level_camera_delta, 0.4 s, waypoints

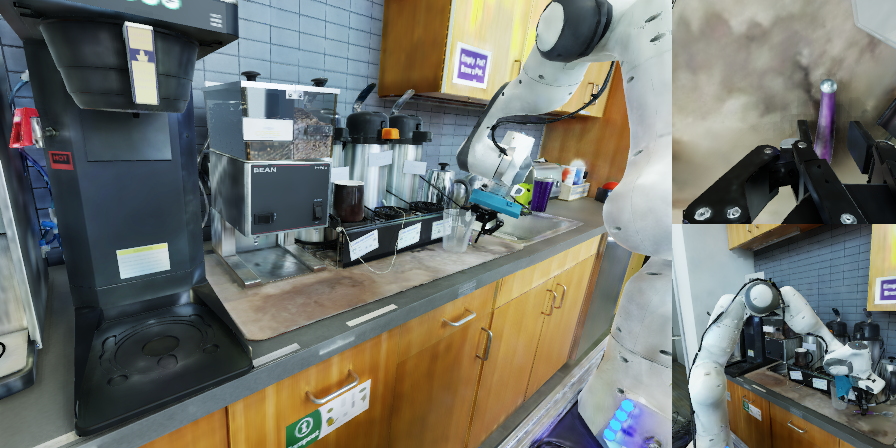R 454 325 1036, -17 95 26, -89 -26 38, 34. Camera 350, 1 28 96, 100 -4 0

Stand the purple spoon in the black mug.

R500504503501500501499
